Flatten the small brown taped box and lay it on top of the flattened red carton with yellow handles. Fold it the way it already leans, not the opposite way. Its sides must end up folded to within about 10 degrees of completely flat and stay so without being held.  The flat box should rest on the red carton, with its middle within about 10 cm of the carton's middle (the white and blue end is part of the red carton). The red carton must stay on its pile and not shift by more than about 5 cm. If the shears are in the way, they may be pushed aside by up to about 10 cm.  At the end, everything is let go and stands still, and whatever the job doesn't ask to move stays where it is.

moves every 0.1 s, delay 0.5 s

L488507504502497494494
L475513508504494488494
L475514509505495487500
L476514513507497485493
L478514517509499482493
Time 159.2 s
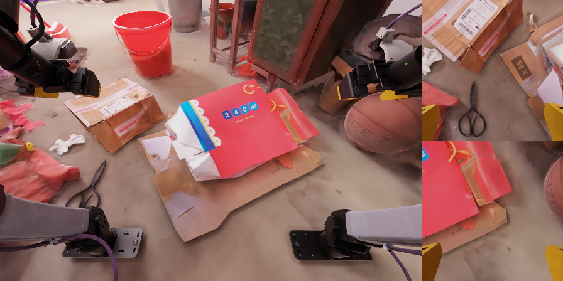C550 R592570342502589545600498499093 L412570343499589546600500502093

L481512515509499484500
L479514516509498483494
L479513518511499482494
L481510515510499484500
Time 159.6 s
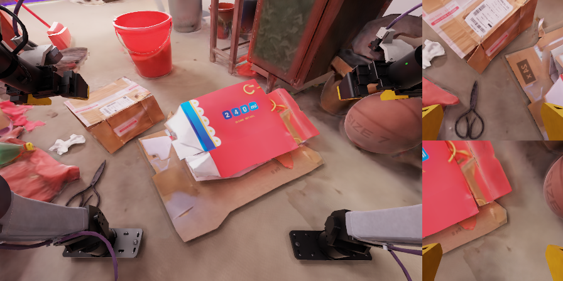C550 R592570342502589545600498499093 L404574344502588547599491512086

L478513516510498483493
L478513516511498482493
L481510514510498484500
L478512514510497483494
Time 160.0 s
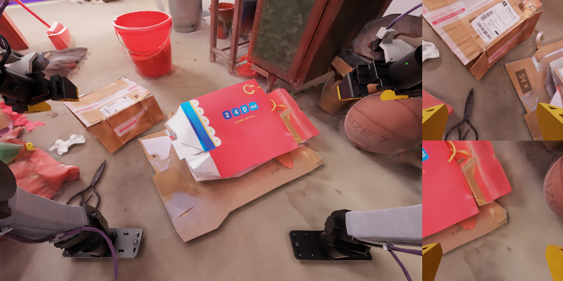C550 R592570342502589545600498499093 L395579347512584553595475518077

L477512515511497481494
L480509513510497483500
L477512513509496482493
L476510515510495481494
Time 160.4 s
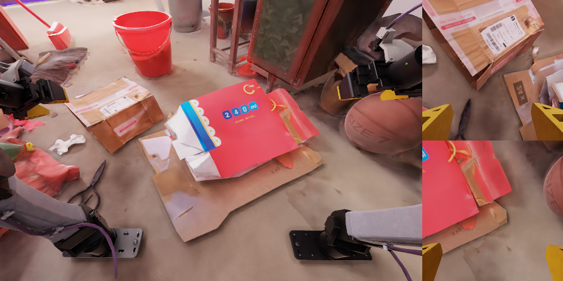C550 R592570342502589545600498499093 L385585350520578560589460523069

L479506513510495482500
L475506514511494481494
L472503516512493480494
L477499515511494483500
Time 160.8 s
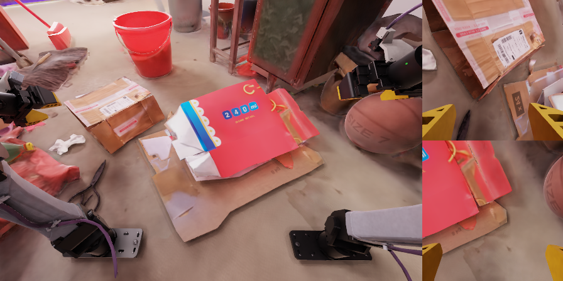C550 R592570342502589545600498499093 L376591353527570566580446525062

L475503517511493482493
L475504518512492480493
L474508522514491477495
L474512523514490475500
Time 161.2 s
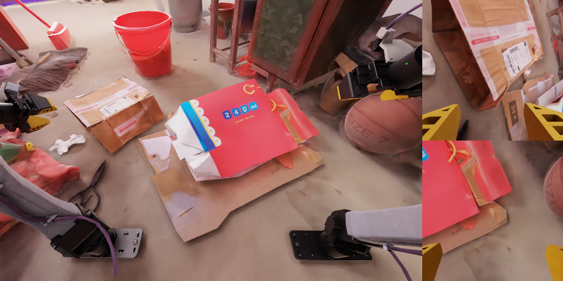C550 R592570342502589545600498499093 L368597356533562571569432527053

L484504517512493481500
L493506516511494481500
L497507515510494481500
L499511515509494481500
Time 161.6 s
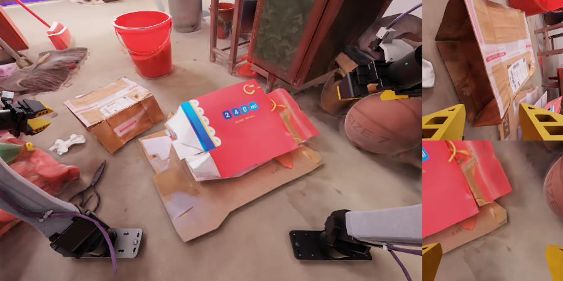C550 R592570342502589545600498499093 L360603360536551578554421527045

L500506512507497485500
L499503512507498488500
L501502512507499489500
L505506511506499489500
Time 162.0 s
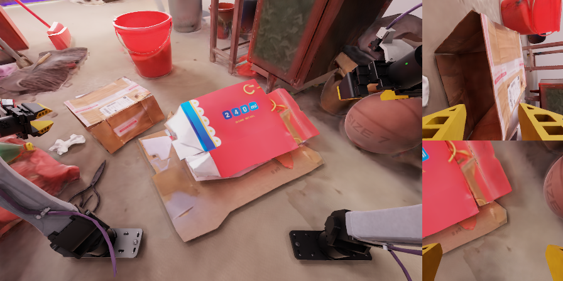C550 R592570342502589545600498499093 L355608365535538585538411524044

L506507510505500489500
L506506510505500490500
L505505509505501491500
L506506508505501491500
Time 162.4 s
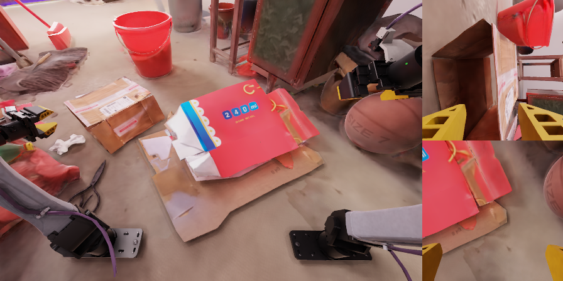C550 R592570342502589545600498499093 L353611368533530590526406522044

L506505507504502493500
L507503505503502494500
L507500503503503496500
L507501502502503497500
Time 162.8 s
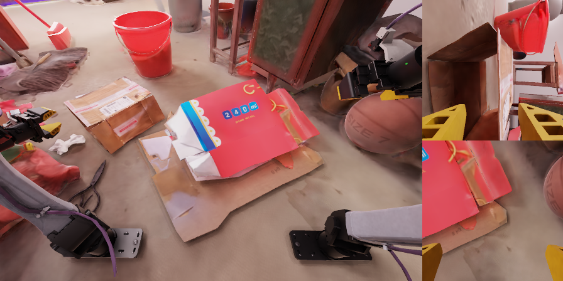C550 R592570342502589545600498499093 L353613371531524592516403520044

L507502501501504497500
L508503501501504497500
L507504501501503497500
L505503500
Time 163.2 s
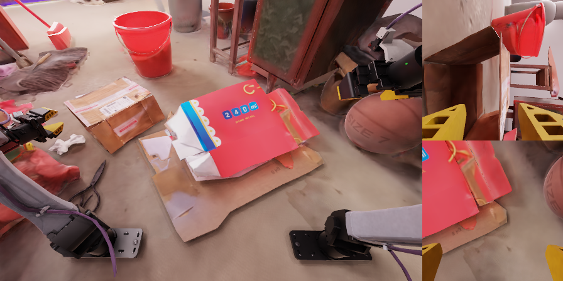C550 R592570342502589545600498499093 L352614372530521593513402518044

L503502499
L500500499
hold
hold
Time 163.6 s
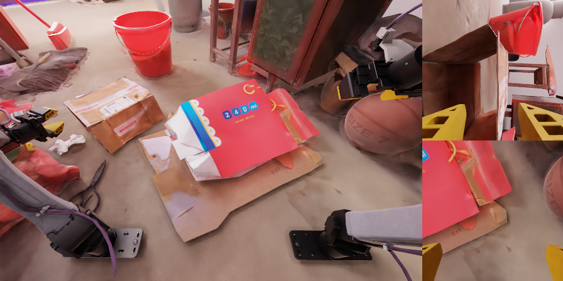C550 R592570342502589545600498499093 L353614372532519593512402516044

hold
L505500514499500500494
L511500527499500500494
L511499528
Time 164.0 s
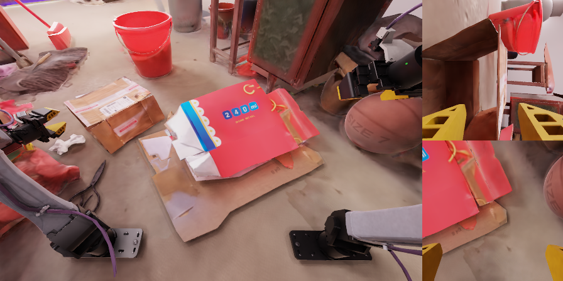C550 R592570342502589545600498499093 L354614372534518592510402515044

L510497534500498502493
L504493537501496503493
L498492530501495504500
L495492526501495504483
L492491521502494504483
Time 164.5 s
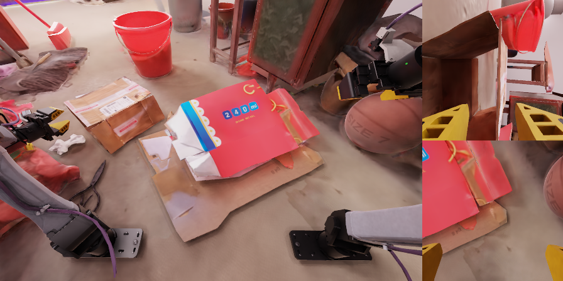C550 R592570342502589545600498499093 L358615376537518591509402516039

L489491516502494504475
L489490512502495504484
L490491509501496503495
L493497506499496501500
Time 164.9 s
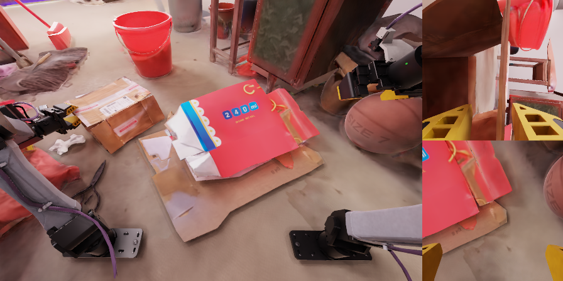C550 R592570342502589545600498499093 L364617385539519590508402517028

L492496507499493501500
L491496508499490501500
L490495509499485501498
L490495508499482502498
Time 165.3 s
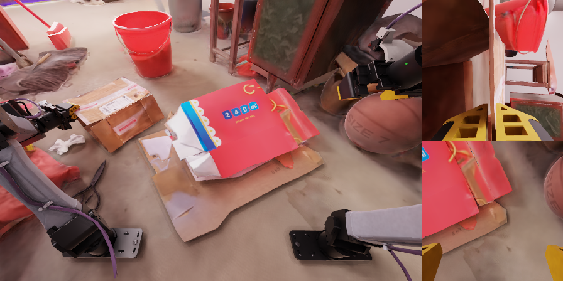C550 R592570342502589545600498499093 L363615388536517592511402515003

L490493507500479502498
L490490506500477501498
L492488505500475501498
L493485505501474501498
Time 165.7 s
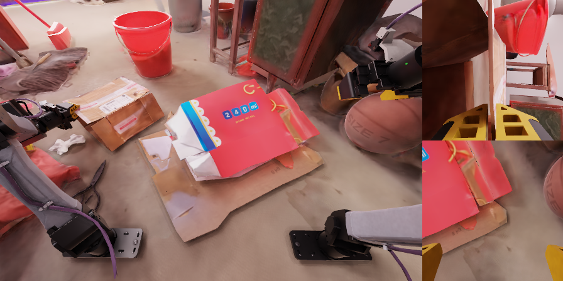C550 R592570342502589545600498499093 L363615389534518592509402516003

L495482504501472502498
L495479503503471503498
L497476501504470504498
L496473500505468505498
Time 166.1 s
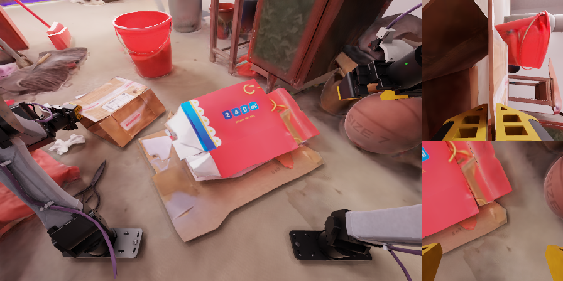C550 R592570342502589545600498499093 L362618390519520596507402519003

L498471499505467505498
L499470497506467505498
L500469495506466505498
L500468492507466505498
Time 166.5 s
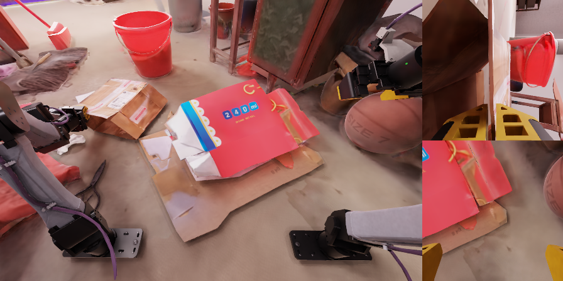C550 R592570342502589545600498499093 L366621391500524597502403524003

L501468491507466505498
L502467489508466505498
L502467488508466505498
L503467486508467505498
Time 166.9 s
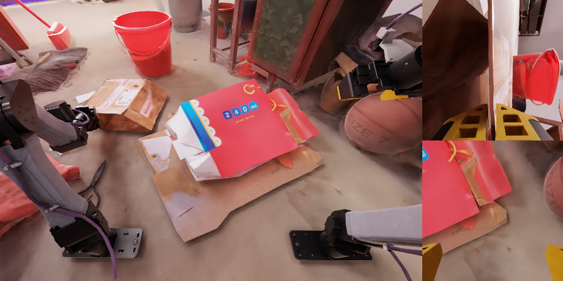C550 R592570342502589545600498499093 L373622392479528594498404528003

L502468484508468504498
L501469483508469504498
L500472484507471504498
L499474485506473503498
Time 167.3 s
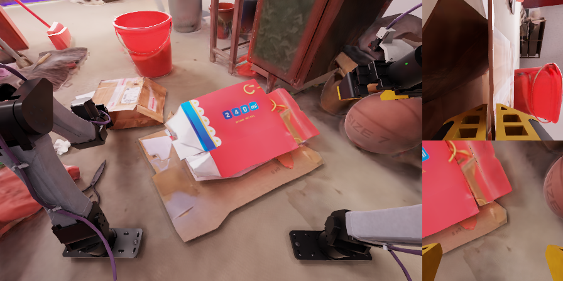C550 R592570342502589545600498499093 L382622392458528586495404529003

L494475488506478503522
L489478490505483503522
L488479484503494504520
L492480479502505504505
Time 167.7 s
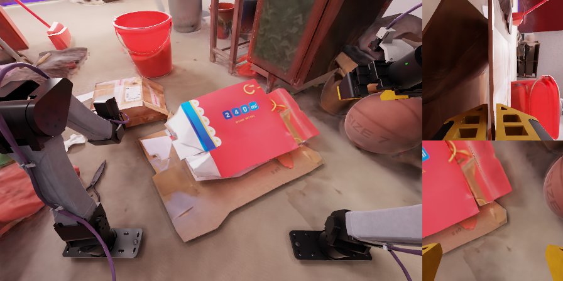C550 R592570342502589545600498499093 L389621391441526577492404526003

L497480474501513505507
L499474476501519505505
L500471481503522506507
L502471482503524506505
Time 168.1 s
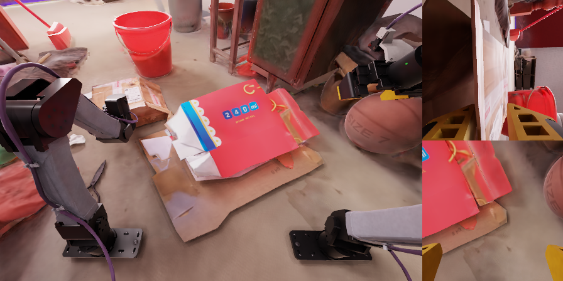C550 R592570342502589545600498499093 L392620389432524569490403523024

L500475484502525507509
L497476485501526507506
L488477487502527507511
L483479488501529508508
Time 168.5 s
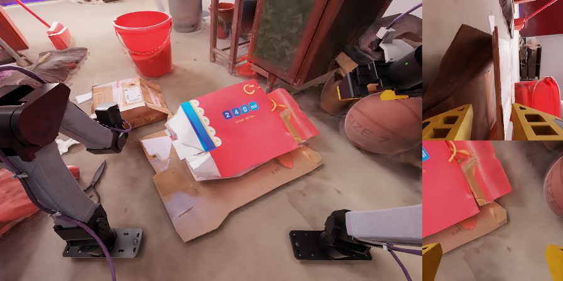C550 R592570342502589545600498499093 L392621380442527577493404529033

L480485487499530508512
L482488487498531508508
L483485491499532508512
L481480496500533508508
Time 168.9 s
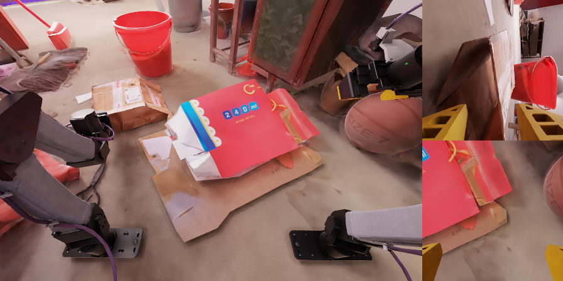C550 R592570342502589545600498499093 L390619373460528588501405531044

L480483502500533508512
L481493504497533507508
L484500513496532505512
L486501518496529505509
